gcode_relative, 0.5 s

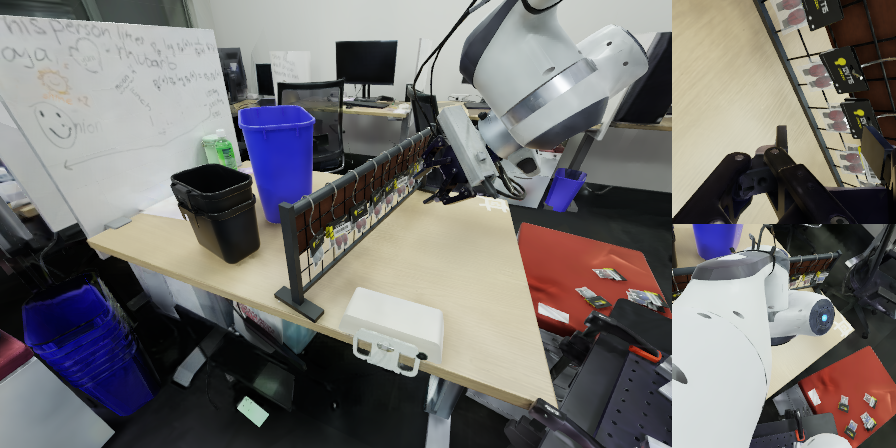R 543 31 202, 65 10 -75, 75 -21 62, 58. Camera 229 513 460, 67 -51 -54, -61 -79 -1

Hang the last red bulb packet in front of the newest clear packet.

G91 G1 X9.6 Y-118.3 Z-47.7 A-20.7 B13.8 C14.1 S58.0
